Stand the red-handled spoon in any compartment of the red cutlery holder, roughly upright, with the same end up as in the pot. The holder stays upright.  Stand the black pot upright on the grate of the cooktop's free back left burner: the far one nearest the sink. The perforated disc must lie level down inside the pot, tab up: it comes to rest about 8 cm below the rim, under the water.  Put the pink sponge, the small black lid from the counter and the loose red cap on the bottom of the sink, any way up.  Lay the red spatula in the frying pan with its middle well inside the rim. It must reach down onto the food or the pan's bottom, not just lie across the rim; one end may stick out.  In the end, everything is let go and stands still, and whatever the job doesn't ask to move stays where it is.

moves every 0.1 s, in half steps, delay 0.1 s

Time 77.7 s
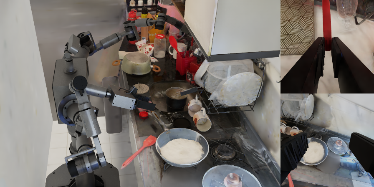C534 R513687518592537514526471408072e465708461 L589722771573554542452496588011e478710773

L506526501497500504490
L505528505497500504490
L506524503
L506522503497500504490
L506526503497500506490
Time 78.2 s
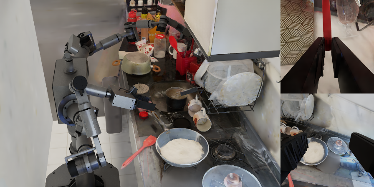C534 R513687518592537514526471408072e465708461 L590729772571558540453496588011e479712772

L506526503497498506490
L508528503
L506522503499500504490
L504524503
L506526503497500504490
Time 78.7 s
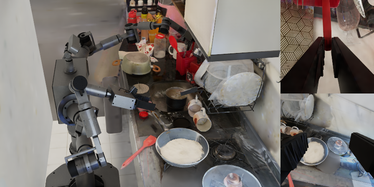C534 R513687518592537514526471408072e465708461 L592735773568561540452496588011e480714770

L505526505
L506522503
L506522503
L504512501500500502516
L500504500500500502516
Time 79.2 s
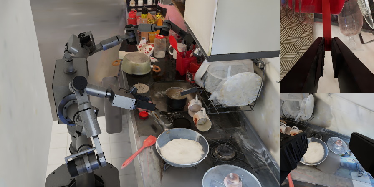C534 R513687518592537514526471408072e465708461 L594741773567563539452496588023e481716770

hold
hold
hold
hold
L487488492
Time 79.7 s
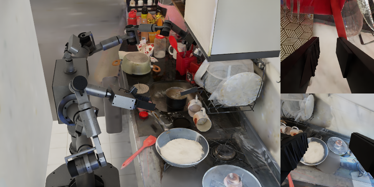C534 R513687518592537514526471408072e465708461 L594741773567563539452496588028e481715770

L474476486
L459460476496494497500
L446448467492488499500
L446446467488484498500
L448448468486480498500
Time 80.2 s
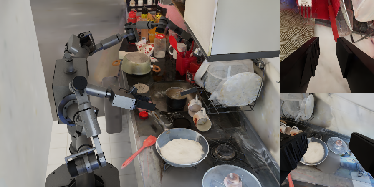C534 R513687518592537514526471408072e465708461 L581731768563565542444500583028e480711770

L462462474490484498500
L475472480492490499500
L487488490496494499500
L499496496
hold
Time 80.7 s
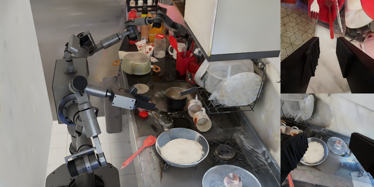C534 R513687518592537514526471408072e465708461 L575725763560567543437506578028e480707768

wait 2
L500500498e500500502
L500502490496500499500e500500500
L497504479494498499500e500498500
L494508471492498497500e501498496
L492510460488498496500e500498498
L489514454484496498500e503496492
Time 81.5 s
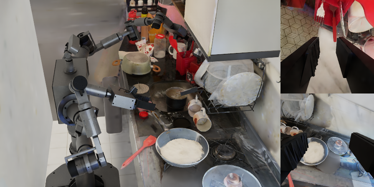C534 R513687518592537514526471408072e465708461 L574727757560569540436513576028e480706767

L486516445482494497500e503496490
L483518439482494497500e504494488
L480520434480494497500e504494488
L474522429480492499500e504492486
L469526426480490501500e504492484
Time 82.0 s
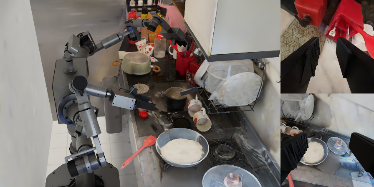C534 R513687518592537514526471408072e465708461 L569732739560574531431528567028e481705765

L465528426478488501500e504492484
L459530425477488503500e502492486
L453530426477486505500e502492484
L448532429479484505500e502492484
L444534433481484505500e502492484
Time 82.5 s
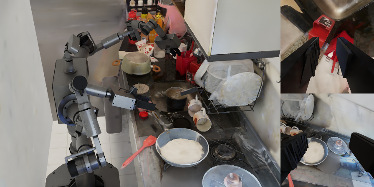C534 R513687518592537514526471408072e465708461 L557741719554582521422539548027e482703760

L439534438481484507500e502492486
L434536443483482507500e502492484
L431536447487480508500e503490482
L430536453489480508500e503490482
L427536460489478508500e500490484
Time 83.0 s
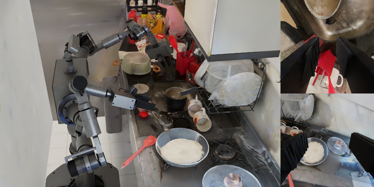C534 R513687518592537514526471408072e465708461 L538751704544588517412539525027e483701756

L426534468491478509500e500490486
L427532475495478509500e500492484
L430532481495478509500e500492484
L431530487497478508500e500492488
L432528494499478506500e500492484
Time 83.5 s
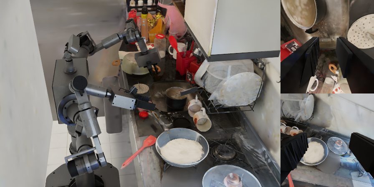C534 R513687518592537514526471408072e465708461 L518760697532593519405532501027e483698752

L436526496501480506500e500492486
L441522501501480504500e500492486
L447520504502480502500e500494488
L452516509504482503500e500494488
L456514509504486503500e500494490
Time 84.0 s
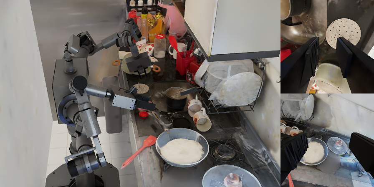C534 R513687518592537514526471408072e465708461 L502766698524594526406529483027e483697749

L462512508504488503500e500496490
L471510508504488503500e500496490
L477508507504490501500e499496492
L483504505502494500500e501498496
L491502503e500500500
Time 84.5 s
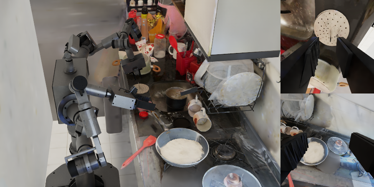C534 R513687518592537514526471408072e465708461 L495769700520593531408528474027e483696747

Le500500498
hold
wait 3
L502512502
L503524505
L505526505502500498500
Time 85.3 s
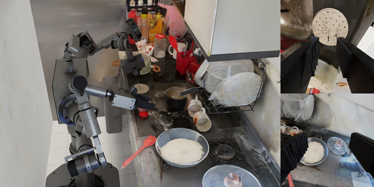C534 R513687518592537514526471408072e465708461 L494771700520593531407528474027e483697747

L505526505
L503528505
L503522505e509528505
L503520505500502500500e509530505
L504524503
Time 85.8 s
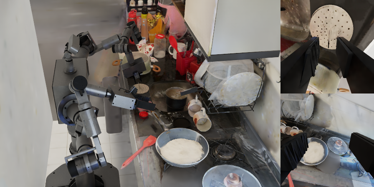C534 R513687518592537514526471408072e465708461 L496777702521592532408529475027e485702748

L503524505
L503524507
L501514504500500502473
L500504500500500502473
hold
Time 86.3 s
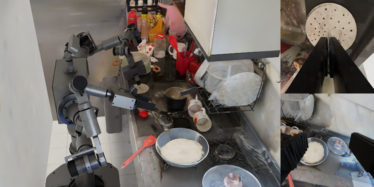C534 R513687518592537514526471408072e465708461 L497781702520593531407529476003e486705749

hold
hold
L500486500
L502468500
L513450496500506498499e496490499
L524436491500512498499e496486497
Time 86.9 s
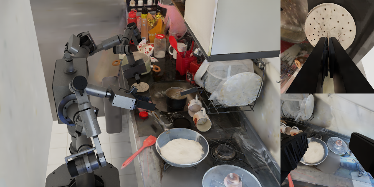C534 R513687518592537514526471408072e465708461 L498775703521593532407529477003e485703749

L535444485500516500499
L543452482500520500499
L534466487498516500500
L526478490498512500500
L513490496500506500500
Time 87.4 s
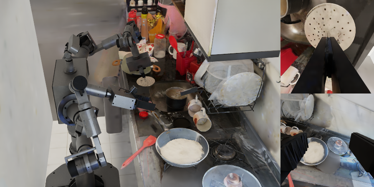C534 R513687518592537514526471408072e465708461 L507764699525593528404528492000e484700748

hold
hold
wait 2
L503500496e500500498
L510500489500504502500e501502494
L519502483499510504500e503504490
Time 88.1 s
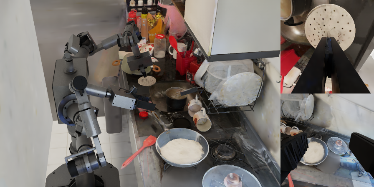C534 R513687518592537514526471408072e465708461 L508764698525593527404528494000e485700747

L530504476497514506500e504506488
L539504470497516506500e504506484
L545506469497518506500e505508481
L552506467497520506500e507510481
L560506467497522506500e508512477
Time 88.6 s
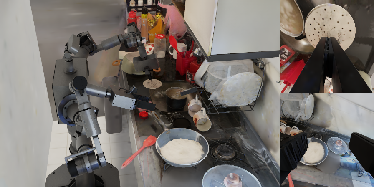C534 R513687518592537514526471408072e465708461 L519764690524595520403523510001e486702743

L565508470497524504500e506512477
L569508474498524502500e506512477
L570506478498524502500e506514477
L567506484500524500500e506514477
L566506490502524498500e504512476
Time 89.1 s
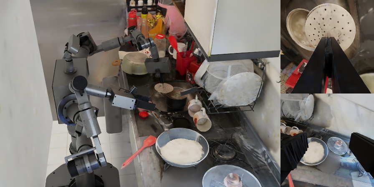C534 R513687518592537514526471408072e465708461 L538766683526596512408521533000e487705736

L564506494503522496500e504512476
L557504499503518496500e503512480
L548504501505516497500e503510482
L540504504505512497500e502508484
L528502504502510498500e502506490
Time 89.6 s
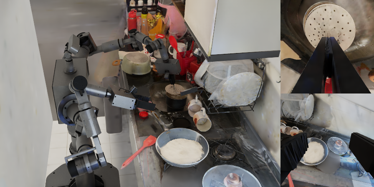C534 R513687518592537514526471408072e465708461 L553767682532594510416523550000e488708731

L516502502502506500500e501502494
L504502501e501500496
hold
hold
hold
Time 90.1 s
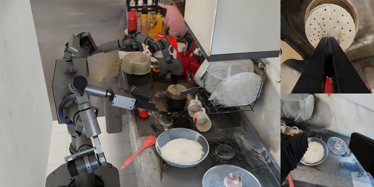C534 R513687518592537514526471408072e465708461 L555767682532594510418522552000e488709730

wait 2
L500512498
L500524498
L500528498
L500522498
L500522500
L500526500500500498500
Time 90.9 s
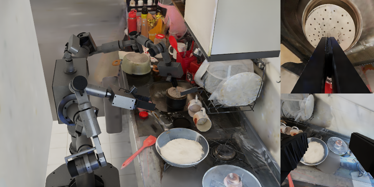C534 R513687518592537514526471408072e465708461 L555773682532594510418523552000e489711731

L500528500
L500528500
L500524498
L500524500
L500526500
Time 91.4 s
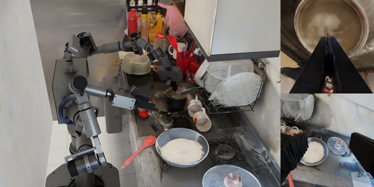C534 R513687518592537514526471408072e465708461 L555780681533594510418523552003e490715732

L500528500
L500528502
L500524502
L498524500
L500526500
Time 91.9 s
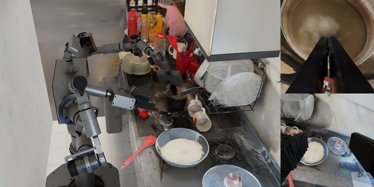C534 R513687518592537514526471408072e465708461 L555787681533594510418523552003e490718732

L500526500
L500524500
L500522500
L500512502500500500520
L500504500500500500520
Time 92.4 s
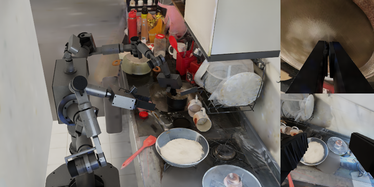C534 R513687518592537514526471408072e465708461 L556792681533594510418523552018e490721732

L500502500500500500505
hold
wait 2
L492480499
L486462498
L473440502496494499540
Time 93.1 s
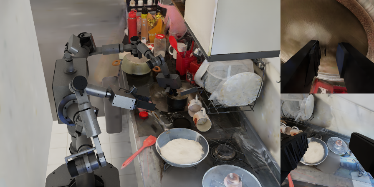C534 R513687518592537514526471408072e465708461 L554789681533594510418523552022e490719735

L460424508494488501540
L450424523492480501523
L440432535488470500510
L439438541488470500500
L441440544488470500500
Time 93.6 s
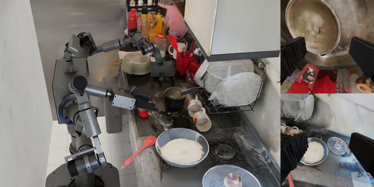C534 R513687518592537514526471408072e465708461 L539771689529595509408526530072e487710745

L441442544488468500500
L441442542488468500500
L439442541486470500500
L439442543486470500500
L441442544488468500500
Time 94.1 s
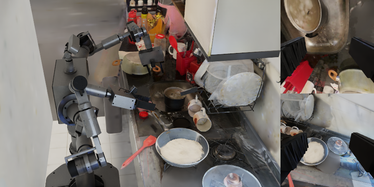C534 R513687518592537514526471408072e465708461 L522755700526596506404526496072e482703760

L441440542488468500500
L444444538488472500500
L448450537488474500500
L462462526492480501500
L473472518494486499500
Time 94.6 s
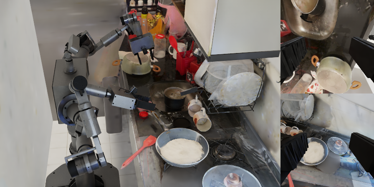C534 R513687518592537514526471408072e465708461 L508742711524597503408524468072e475697770

L487486508496494499500
L498496502
hold
hold
R500502500e498498500
R501506504495500503500e490492498
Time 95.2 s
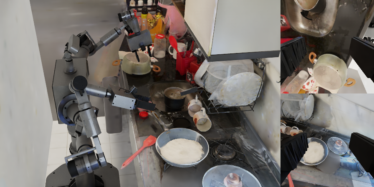C534 R513687518592537514526471408072e463707461 L506740712524597502409523465072e473696772

R501514508489500508500e480482499
R502522510484500512500e470474499
R504528515481500515500e464466500
R504536517477500519500e459456506
R503544521474500522500e456446511
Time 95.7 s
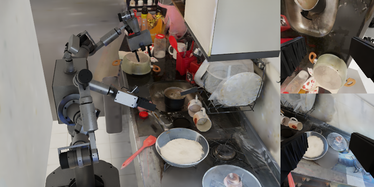C534 R514693522587549508531460414072e456699462 L506740712524597502409523466072e473696772

R502550525474500526500e454434521
R502556529471498530500e459424530
R499564530471498534500e465416543
R499570532470498536500e473410557
R497576534470498538500e483408568
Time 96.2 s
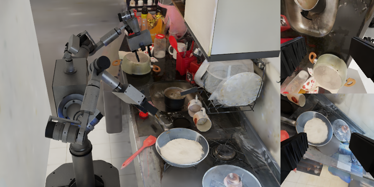C534 R514709530569573495547450427072e448680472 L506740712524597502409523466072e473696772

R495584536472498540500e496408580
R493588535474500540500e510414593
R489592533476500541500e523422601
R485596530478500541500e534432606
R482596528480502539500e544444610
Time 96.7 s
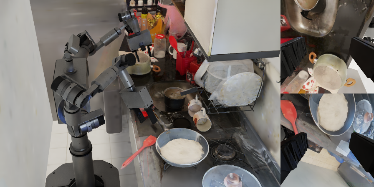C534 R511733541537590477567457439072e451659496 L506740712524597502409523466072e473696772

R478598525480502537500e553458613
R477596521482502536500e558472612
R473592518485502534500e561486606
R472586514485504530500e559496600
R472580508488504526500e557506592
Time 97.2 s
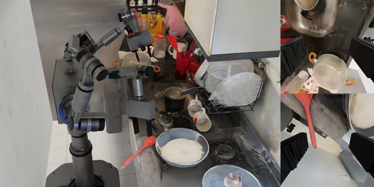C534 R504758547506593463578472444072e465651524 L506740712524597502409523466072e473696772

R473572506490502525500e551512579
R475560504491502521500e544516568
R478548501492504515500e535516552
R484534500495502509500e523512536
R492520499e511508520
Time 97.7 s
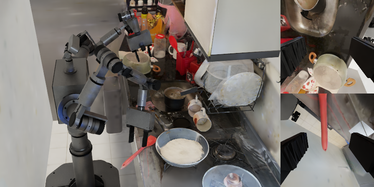C534 R498773549490590457581482444072e476654540 L506740712524597502409523466072e473696772

R496508497e505502507
hold
hold
hold
hold
R500510498500502502468
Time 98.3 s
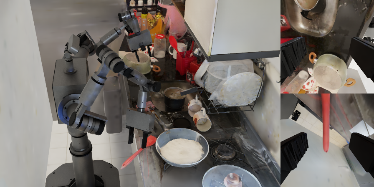C534 R497774549490590457581482444072e478656542 L506740712524597502409523466072e473696772

R499522496500502502468
R499520496500502500491e530516486
R499520494e534518479
R499524496
R497522493
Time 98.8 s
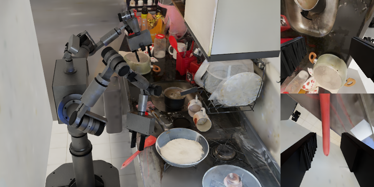C534 R497780548489590457580482442041e483658540 L506740712524597502409523466072e473696772

R497522493
R497522493e523516493
R497520491e526516492
R499510496500500502460
R500502500500500502460
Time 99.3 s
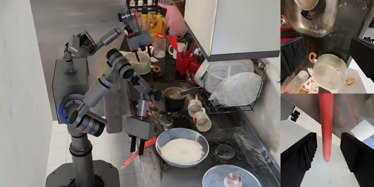C534 R497785546488589456580482442016e487661540 L506740712524597502409523466072e473696772

R500500500500500500485
R500500500500500500485
R500500500500500500485
R494484499
R488468498
R480448499
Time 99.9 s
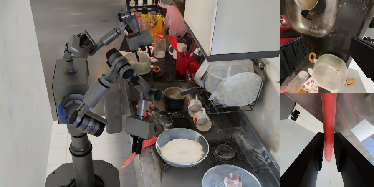C534 R496782546488589456580482442016e484659537 L506740712524597502409523466072e473696772

R474430498
R476418496
R479412495e457484439
R508416487496498501490e483498451
R535424481493494505490
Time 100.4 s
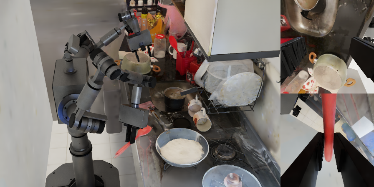C534 R491760543487588454581482444016e475654527 L506740712524597502409523466072e473696772

R552434476491494507490
R567442472489494506490
R563452473489494506490
R556456476491496507490
R543466482493496505490
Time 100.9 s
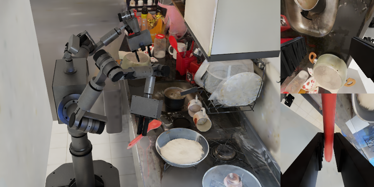C534 R506744536484582445585483451016e477656526 L506740712524597502409523466072e473696772

R530478488495498503490
R515490494
R504498499
hold
hold
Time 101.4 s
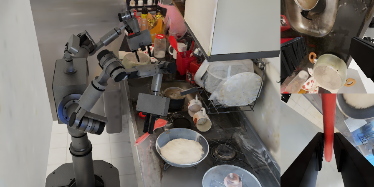C534 R510741535484581443586483452016e481657528 L506740712524597502409523466072e473696772

R508502499e504502503
R531506495502502502490e517508507
R557512486505504507490e535518511
R576516477505504507490e547526513
R588518465503504505490e552534516
R590518455503504505490e552536514
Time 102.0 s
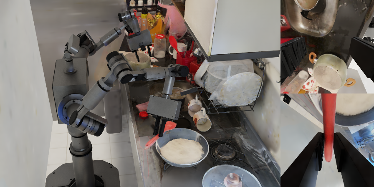C534 R527744530479582447586489450017e488662531 L506740712524597502409523466072e473696772

R580516452e549536512
R562512455498502502490e537530510
R535508471e523520508
R512504490e510508502
hold
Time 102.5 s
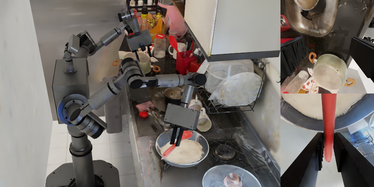C534 R540746521477582447585491448017e497668533 L506740712524597502409523466072e473696772

hold
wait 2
R502512500
R502524500
R500522500
R500522500
